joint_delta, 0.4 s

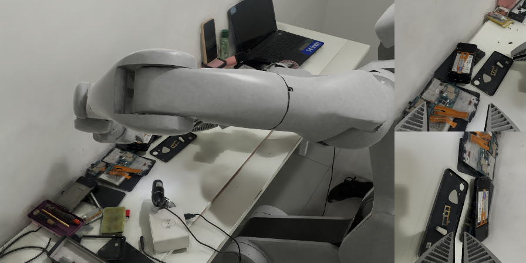R joints -68 -46 -36 -132 -59 -32 51, 543 -93 74, 73 26 -64, 60 21 77, 10. L joints -61 52 157 -102 -88 10 -24, 584 152 178, 34 -54 -77, -85 -52 -1, 79. Camera -79 780 926, 43 -64 -63, -83 -55 -1

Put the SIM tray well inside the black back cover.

R401401607412572497477502 L500500500500500500500501
